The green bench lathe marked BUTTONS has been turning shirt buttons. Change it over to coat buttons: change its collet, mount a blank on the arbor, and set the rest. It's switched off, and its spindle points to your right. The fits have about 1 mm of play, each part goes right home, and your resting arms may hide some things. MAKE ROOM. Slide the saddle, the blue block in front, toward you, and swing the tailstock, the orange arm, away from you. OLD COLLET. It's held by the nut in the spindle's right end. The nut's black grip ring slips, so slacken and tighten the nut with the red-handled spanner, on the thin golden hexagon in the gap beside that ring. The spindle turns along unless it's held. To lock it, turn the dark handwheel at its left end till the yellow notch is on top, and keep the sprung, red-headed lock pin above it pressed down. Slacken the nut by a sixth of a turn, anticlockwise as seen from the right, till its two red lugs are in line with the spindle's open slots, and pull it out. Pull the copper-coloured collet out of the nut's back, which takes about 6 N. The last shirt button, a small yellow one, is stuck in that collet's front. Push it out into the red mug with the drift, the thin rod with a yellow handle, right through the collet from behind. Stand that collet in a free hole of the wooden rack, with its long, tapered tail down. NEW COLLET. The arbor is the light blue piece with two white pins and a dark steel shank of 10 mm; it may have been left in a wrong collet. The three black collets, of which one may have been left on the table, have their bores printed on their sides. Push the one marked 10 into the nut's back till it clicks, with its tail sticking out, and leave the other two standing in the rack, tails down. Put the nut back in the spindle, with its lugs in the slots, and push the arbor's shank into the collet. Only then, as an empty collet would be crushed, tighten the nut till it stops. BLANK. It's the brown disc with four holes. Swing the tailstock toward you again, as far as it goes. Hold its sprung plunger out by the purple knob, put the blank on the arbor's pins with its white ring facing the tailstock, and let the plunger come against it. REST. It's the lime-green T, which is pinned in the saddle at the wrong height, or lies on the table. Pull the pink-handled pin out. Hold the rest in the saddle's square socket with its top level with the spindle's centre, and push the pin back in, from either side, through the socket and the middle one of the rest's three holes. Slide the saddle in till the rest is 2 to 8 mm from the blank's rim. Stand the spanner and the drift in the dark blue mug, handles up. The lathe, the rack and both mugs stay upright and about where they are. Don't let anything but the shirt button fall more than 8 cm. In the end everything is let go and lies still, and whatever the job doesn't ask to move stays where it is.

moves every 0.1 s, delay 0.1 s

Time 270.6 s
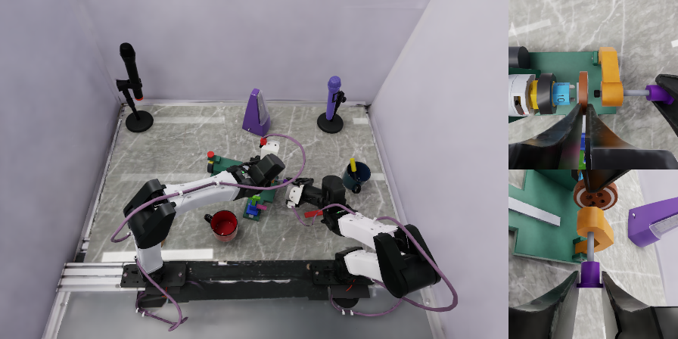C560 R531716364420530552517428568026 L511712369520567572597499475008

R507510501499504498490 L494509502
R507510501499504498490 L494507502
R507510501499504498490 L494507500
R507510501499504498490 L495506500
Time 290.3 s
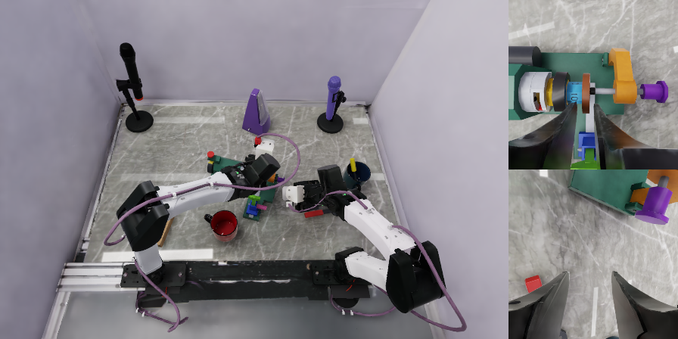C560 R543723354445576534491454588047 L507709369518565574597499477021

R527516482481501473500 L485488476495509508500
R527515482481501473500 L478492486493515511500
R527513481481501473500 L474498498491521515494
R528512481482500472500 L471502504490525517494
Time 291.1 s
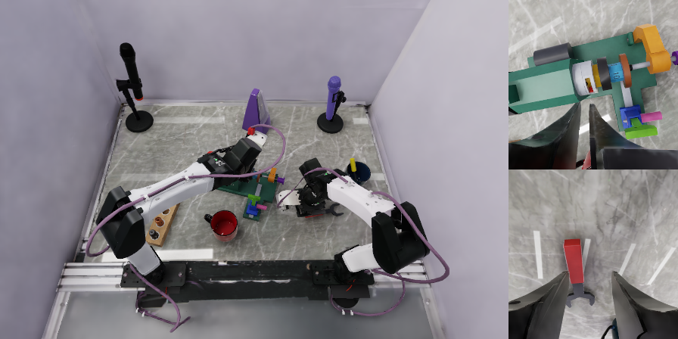C560 R554733348484599505477491597047 L494700370523573564588513454012

R513495491495501490500 L479497502488533515500
R509493493496501493500 L479499502488533515500
R507494494497501494500 L479503501487533516500
R506494495497501495500 L480509501486534517500
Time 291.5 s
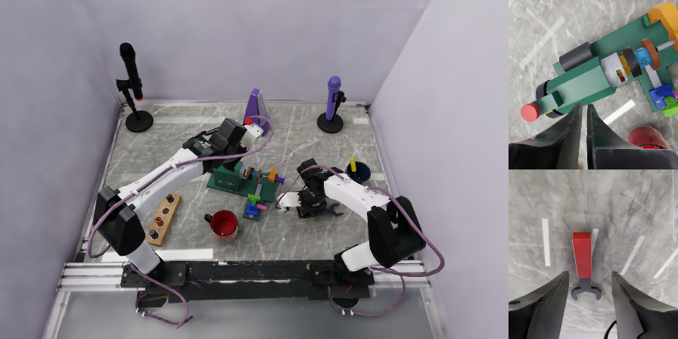C560 R556734346490600502477496597047 L485693375528578556573521435009

R505495495497501496500 L480513500484534517500
R505497495497501497500 L479513500484533517500
R504500495497500497500 L478512499484533516490
R502501496 L479510498484532515490
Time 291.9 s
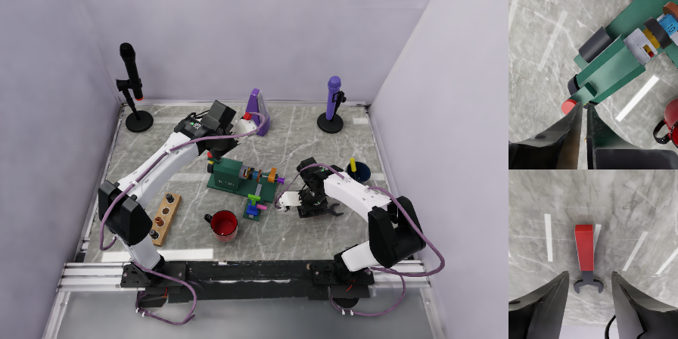C560 R558732346494600501478498598047 L477690380527585545551527418006

R501501498 L487514493485526511500
L489515493485524510500
L490516491484522509500
R499500502 L491514494485520508500
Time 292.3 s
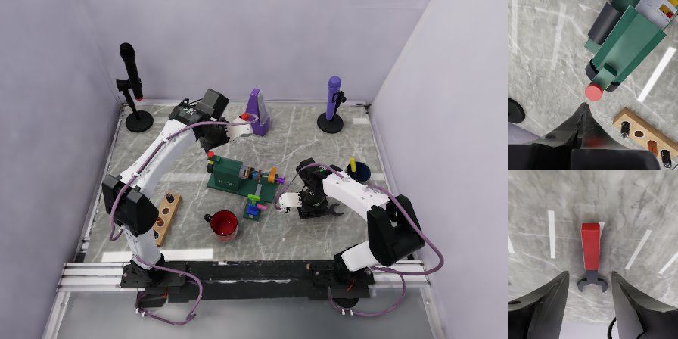C560 R558733345495600499478500597047 L471689382524590535529528409000

R499500502 L493515493486516505500
L497521489487512503500
L502524487488510502500
L504526489489508500500
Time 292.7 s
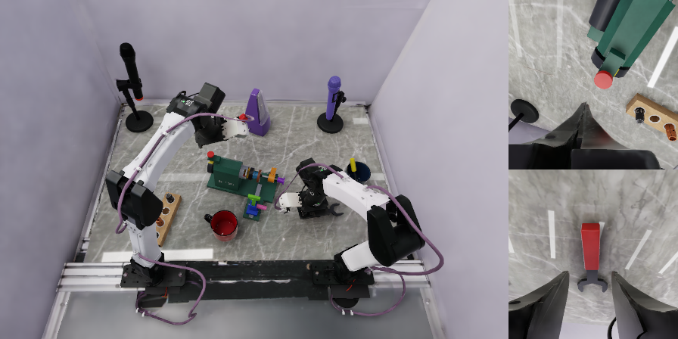C560 R558733345495600499478500597047 L467688384521593530517526405000

L504528489488507500500
L504531489488506500500
L504530491489505499500
L505528491489504499500
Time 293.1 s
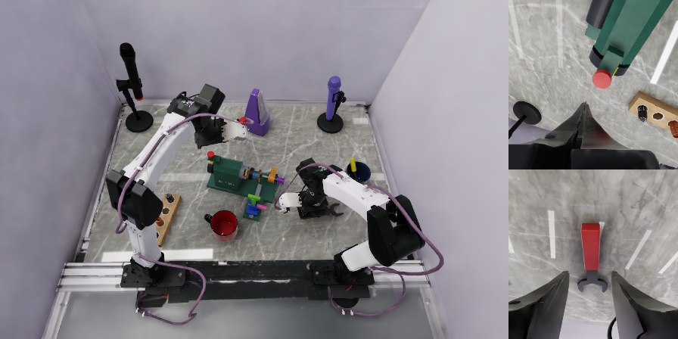C560 R558733345495600499478500597047 L467690383521594527513525404000

L506524492490504498500
L507521493491504498500
L507521492491503498500
L507521492491503498500
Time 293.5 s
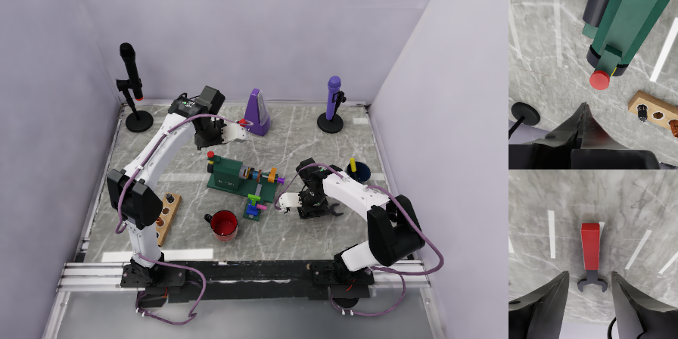C560 R558733345495600499478500597047 L466691383520594526512524404000

L507521492491503498500
L506519492491503498500
L505515495493502498500
L503508496496501499500
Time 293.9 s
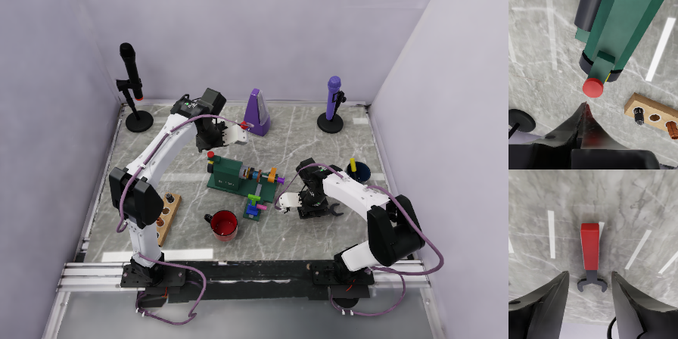C560 R558733345495600499478500597047 L468695382522595521511519402000

L501503497
L500499497
L499498498
L499498498
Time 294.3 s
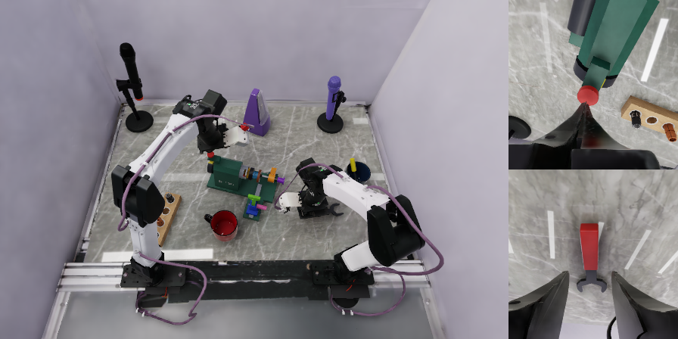C560 R558733345495600499478500597047 L468697381523596518510516402000

L499498499
L499498499
L499498499
L499498499
L499498499
L499498499
L499498499
L499498499
L499498499
L499497499
L499498499
L500497500
L500497500
L500498501
L500498501
L500498501
R500506500 L500498501
R500513500
R500518500
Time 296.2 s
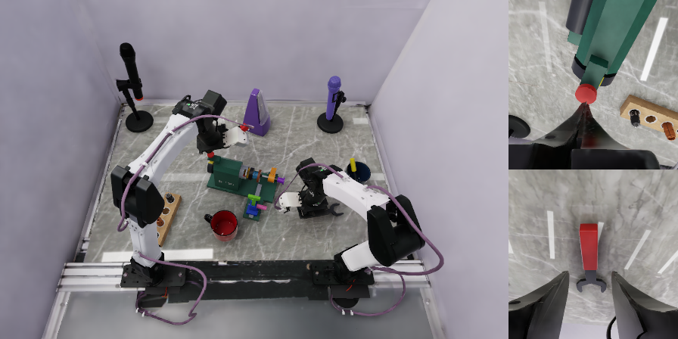C560 R558733346495600500478499597047 L468697381522596518510516402000

R501522497
R503523494
R503518493
R503516493
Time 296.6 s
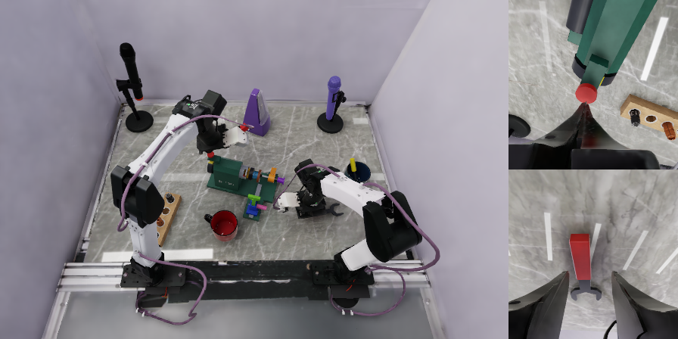C560 R557736347494600501478498597047 L468697381522596518510516402000

R503515492
R504517491
R505519490497501498500
R505518491497501498500
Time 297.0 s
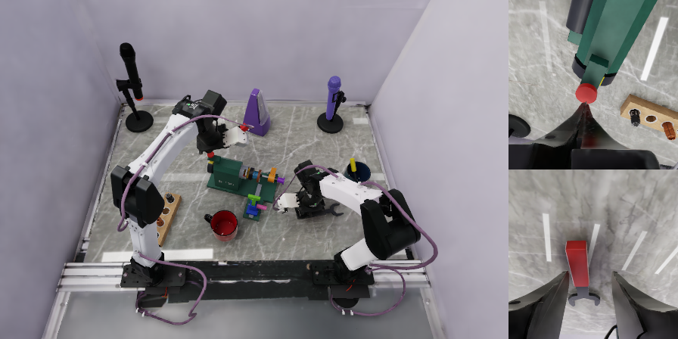C560 R557739348494600502478497597047 L468697381522596518510516402000

R504514491497500499500
R504511491
R505509491
R505509490497500498500
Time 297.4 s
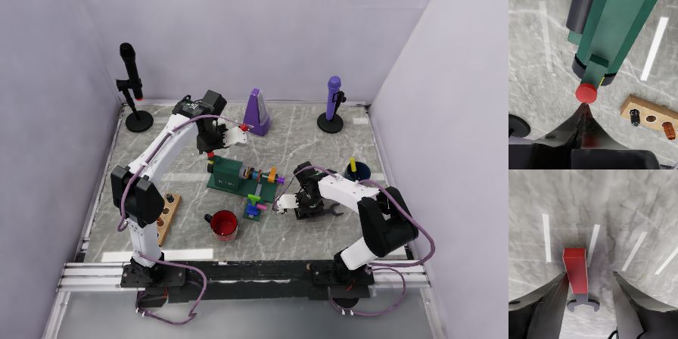C560 R557741348494600502478497597047 L468697381522596518510516402000

R505509489497500498500
R505509489497500498500
R505507490497501498500
R503504495
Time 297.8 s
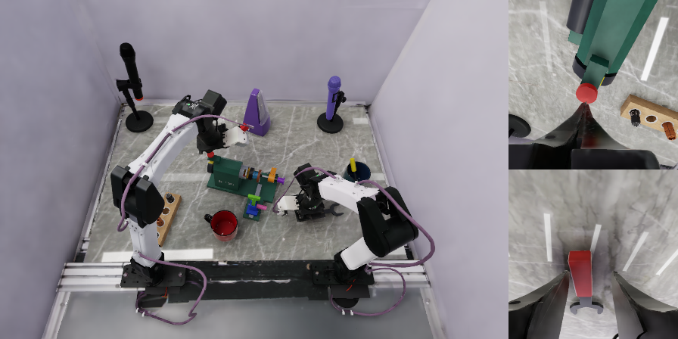C560 R557742346494600500478498597047 L468697381522596518510516402000

R501501498
hold
hold
hold
R501500500500500500460
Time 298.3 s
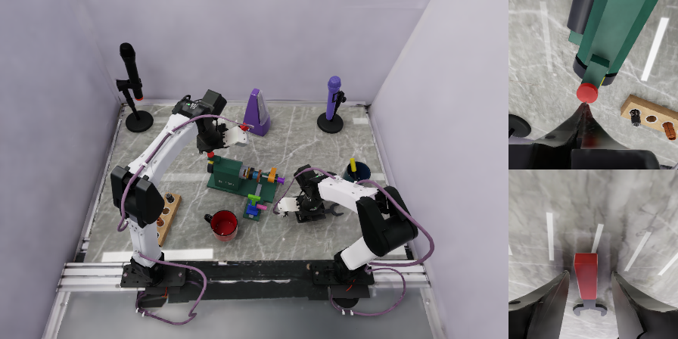C560 R558743345495600499478500597047 L468697381522596518510516402000

R501500500500500500460
R501500500500500500467
R501500500500500500483
R501500500500500500483
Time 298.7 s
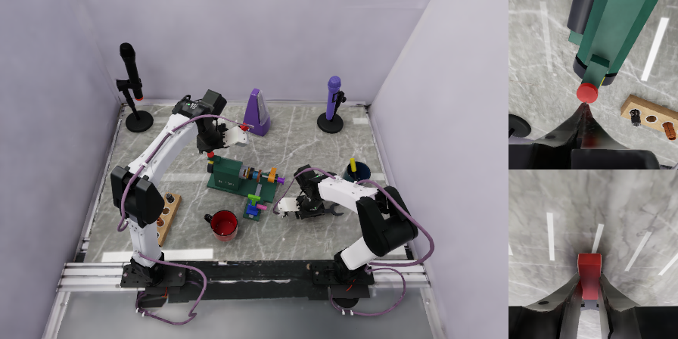C560 R558743345495600499478500597019 L468697381522596518510516402000

R500500500500500500483
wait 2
R501493500
R501486500
R500472500
R499457501
R488447507506499505490
R480445510510499509490
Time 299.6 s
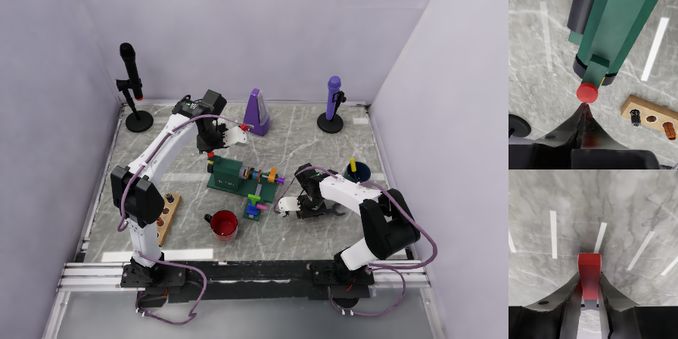C560 R558738345495600498478501598019 L468697381522596518510516402000

R478453506510499510490
R473456504510499512490
R470456505511499513490
R469456508512499514490
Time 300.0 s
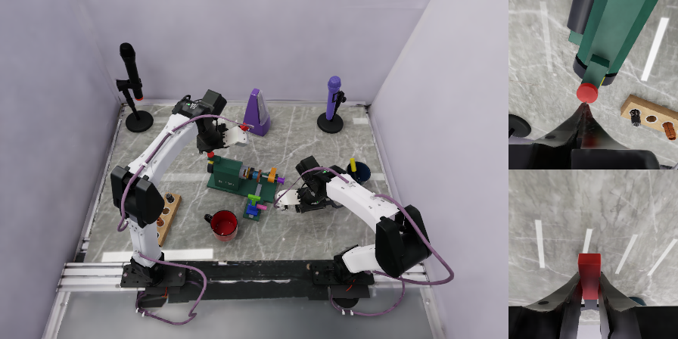C560 R553726346487599508477489597019 L468697381522596518510516402000

R465453510514499516490
R464452511514499517490
R466456510513499516490
R462454512515498518490
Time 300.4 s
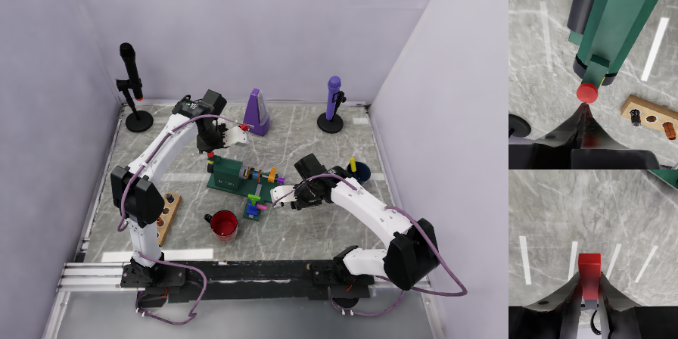C560 R545716347476596517477477595019 L468697381522596518510516402000

R459453513516498520490
R462456514515498519490
R458453515517497522490
R455450515518497524490
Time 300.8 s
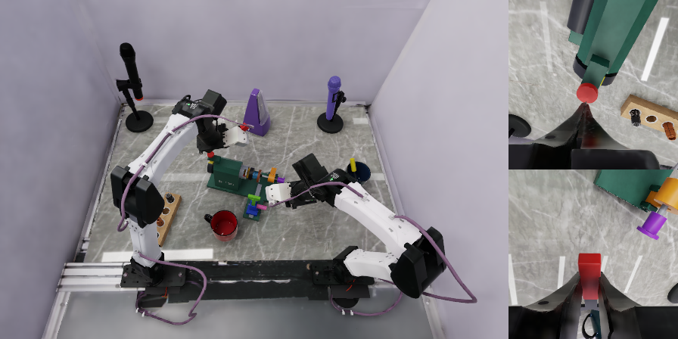C560 R538709348465590525478466592019 L468697381522596518510516402000

R460455513516497522490
R457453512517496524490
R456452511517495525490
R462460509514496521490
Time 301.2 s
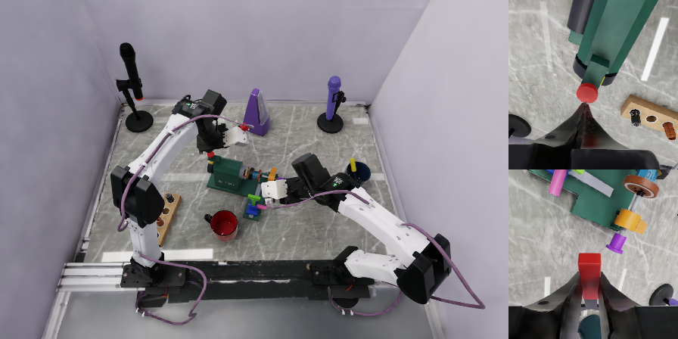C560 R529702350451581533482453587019 L468697381522596518510516402000

R460459506514495523490
R459459504514494525490
R455456501516492528490
R452451500517491530490
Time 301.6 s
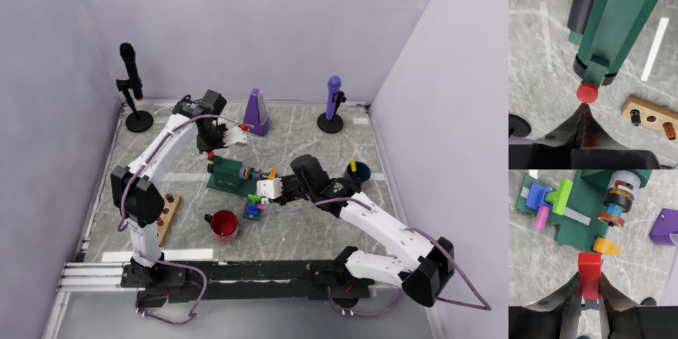C560 R520696350438569537486444582019 L468697381522596518510516402000

R452449500517491531490
R454448500517491531490
R458452499516491530490
R462453497515491529490
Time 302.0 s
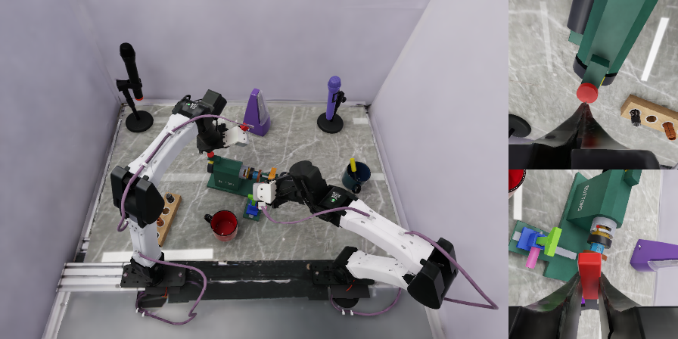C560 R509692348423552537493435575019 L468697381522596518510516402000

R466455496514491527490
R469456494514491526490
R471458493514492526490
R472460492513492525490
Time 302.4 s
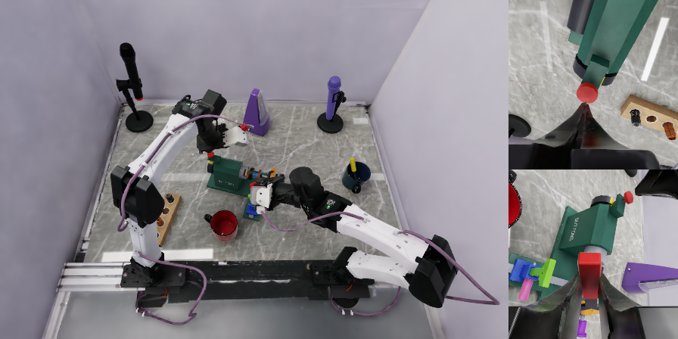C560 R502689347414537535499429571019 L468697381522596518510516402000

R473461492513492525490
R474461493513491524490
R475463493512491524490
R476464492512491523490
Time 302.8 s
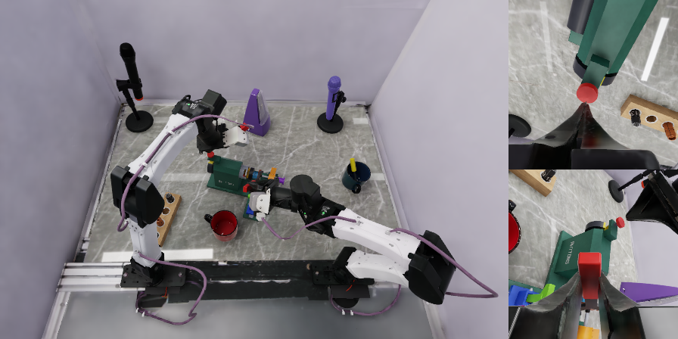C560 R497688345408522531504426567019 L468697381522596518510516402000

R479466492511493522490 L500504500
R482469492511494520490 L500508500
R487474494510495517490 L500511500
R490478497509497515490 L500514500
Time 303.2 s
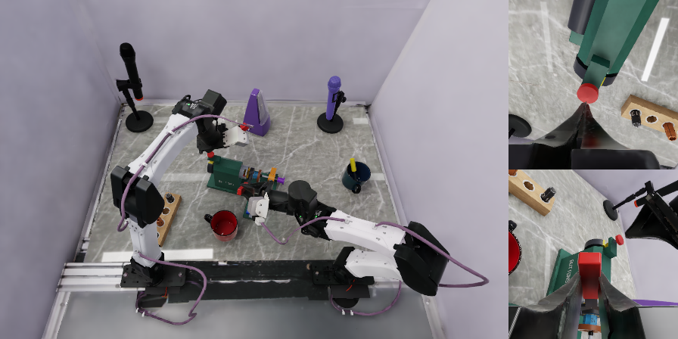C560 R492690343404512527508424565019 L468697382523596519511517402000

R493480499508498513490 L499515498
R494481500507498512490 L499514497499500500500
R495481500507498511490 L498512496498500500500
R496482501507498510490 L498511496
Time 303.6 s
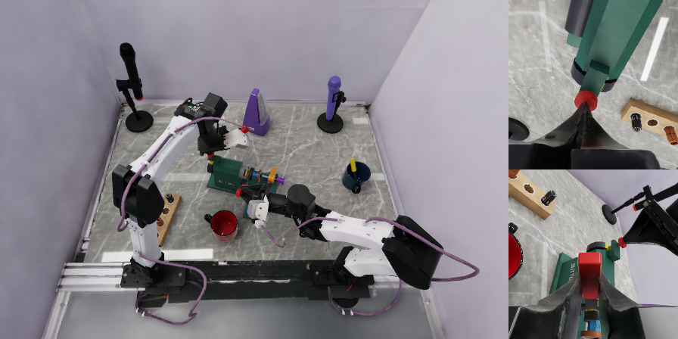C560 R491693343404508526510424564019 L468700382522596518510516402000

R497483502507499510490 L498513495
R497484503506499509490 L498517494497500501500
R497481502506499509490 L498515494496500501500
R498480503506499509490 L498517494495500502500
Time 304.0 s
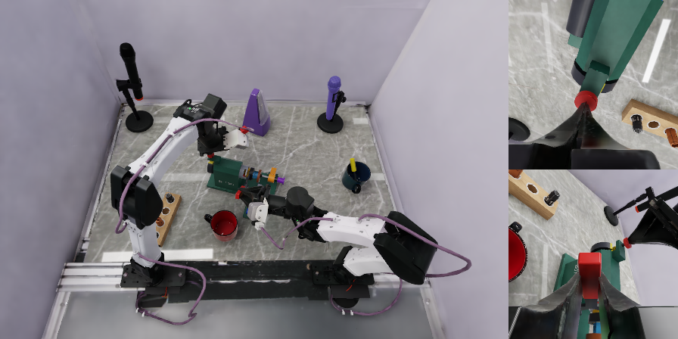C560 R491696343403508524510424564019 L468700382523595519511517402000

R498480504507499509490 L497519493495500502500
R498482504506499509490 L497520493494500502500
R498484504506499508490 L497520493494500502500
R498485504506500508490 L497520493494500502500
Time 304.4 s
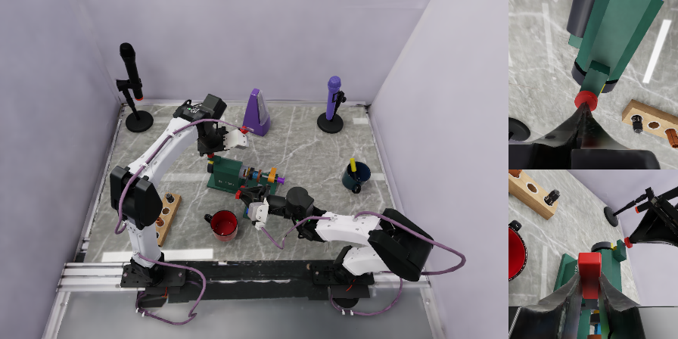C560 R490697343403506524511423563019 L468700382523595520511518402000

R499486504505500508490 L497520493494500502500
R499486504505501507490 L497520493494500502500
R500485504504501506490 L497520493494500502500
R500484504504501506490 L497520493494500503500
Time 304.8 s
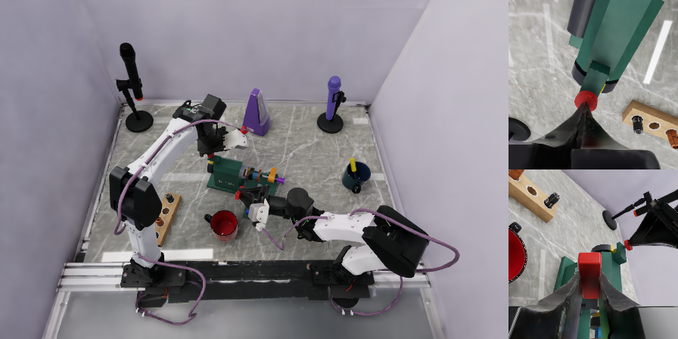C560 R490697343403504523511423563019 L468700382524595520511518402000

R500483504504501506490 L497520493493500503500
R500483504504501506490 L497520493493500503500
R500484504504501506490 L497520493493500503500
R500486503504501505490 L497520493493500503500
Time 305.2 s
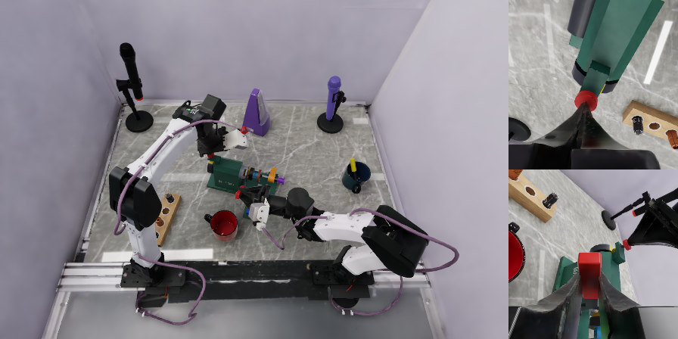C560 R490696344403503523512422562019 L468700382524595521511519402000

R499489501503501504490 L497520493493500503500
R499494500 L497520493493500503500
R499497500 L497520493493500503500
L497519493493500503500
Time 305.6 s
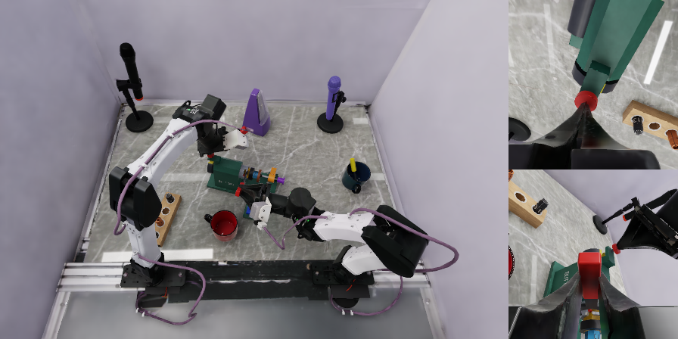C560 R490693344403498523516421559019 L468700382524595521511519402000

L497520493493500503500
L497520493493500503500
L497520493493500503500
L497520493493500503500
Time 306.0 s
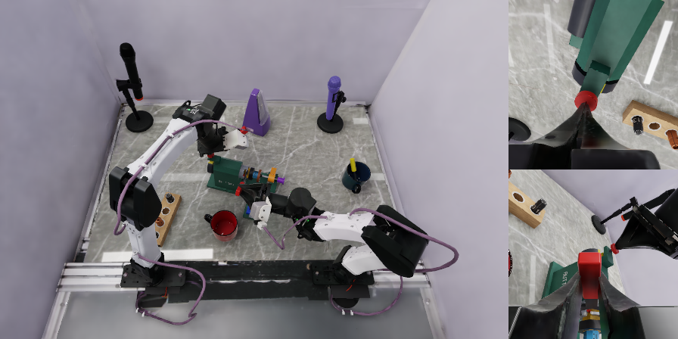C560 R490693344403498524517421559019 L468700382524595521511519402000

L497520493493500503500
L497519493493500503500
R499503499501499499490 L497520493493500503500
R499505499502500498490 L497520493493500503500
R498507499504500498490 L497520493493500503500
R498506499505500498490 L497520493493500503500
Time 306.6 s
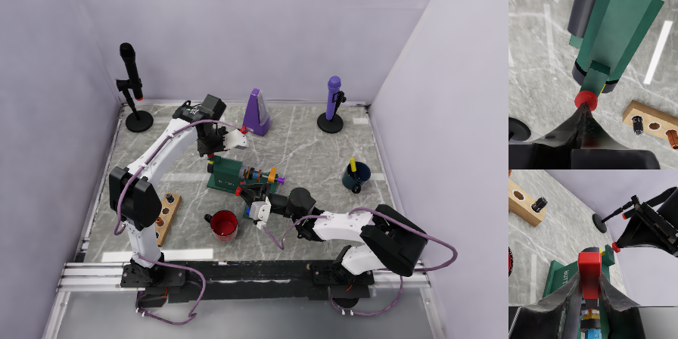C560 R490694345403499525516421559019 L468700382524595521511519402000

R498506498507500498490 L497520493493500503500
R499504497508499499490 L497520493493500503500
R499503496509499499490 L497520493493500503500
R499502497509499500490 L497520493493500503500
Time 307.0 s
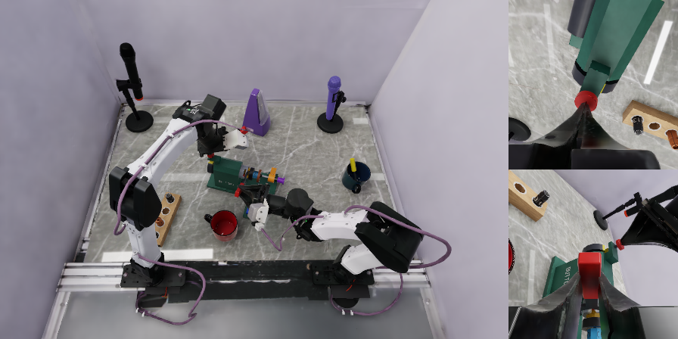C560 R490697345403500525515419557019 L468700382524595521511519402000

R499500496507499500490 L497520493493500503500
R499497497506499501490 L497520493493500503500
R499495496505499501490 L497519493493500503500
R499495496504499501490 L497519493493500503500
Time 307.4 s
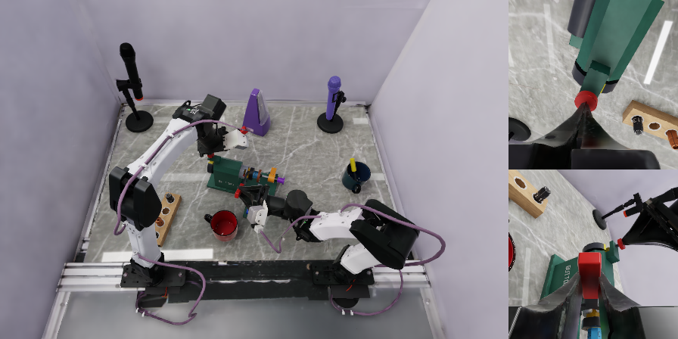C560 R490698345403500525514417555019 L468700382524595521511519402000

R499496496504499501490 L497520493493500503500
R499496496504499501490 L497520493493500503500
R499497496503499500490 L497520493493500503500
R499497497 L497520493493500503500
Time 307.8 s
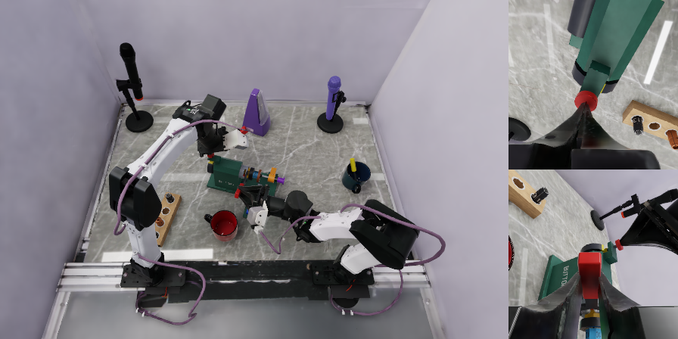C560 R490698345403500525514416553019 L468700382524595521511519402000

R500498498 L497519493493500503500
R500498499 L497520493493500503500
R500498500 L497520493493500503500
L497520493493500503500
